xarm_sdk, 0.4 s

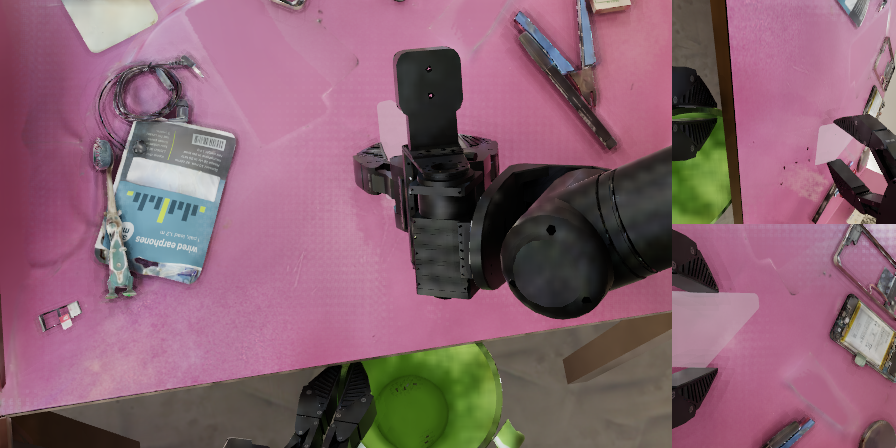R 465 -85 21, 50 -3 -87, -6 -100 1, 71. L 274 16 -42, 73 -43 -52, -32 -90 29, 9. Camera 158 48 1026, 24 -4 -97, -17 -99 0
right.set_servo_cartesian([464.5, -84.9, 20.6, 179.6, -29.8, -3.1])
right.set_gripper_position(562)
left.set_servo_cartesian([274.4, 15.8, -42.4, 150.9, -53.2, 4.4])
left.set_gripper_position(75)

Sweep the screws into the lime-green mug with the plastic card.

right.set_servo_cartesian([441.8, -83.6, 16.4, 179.4, -29.7, -2.9])
right.set_gripper_position(472)
left.set_servo_cartesian([274.5, 15.8, -42.5, 150.9, -53.2, 4.4])
left.set_gripper_position(0)
